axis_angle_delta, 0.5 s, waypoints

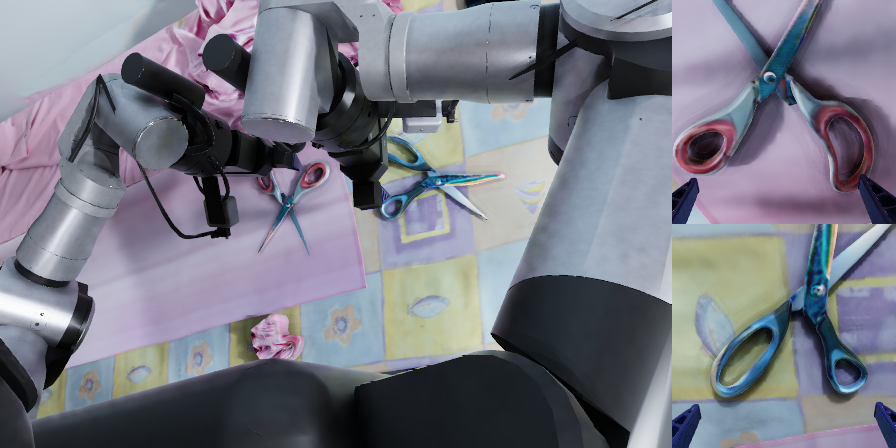R 342 -86 84, 0 0 -100, -98 21 0, 103. L 414 107 58, 0 0 -100, 38 93 0, 96. Camera 77 -264 708, 28 39 -88, -23 -86 -45

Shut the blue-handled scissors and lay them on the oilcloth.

right position: -1.0 1.2 -1.7; rotation: 0.01 0.00 -1.00 17.2
left rotation: 0.00 -0.02 -1.00 0.1; gripper: 9.7
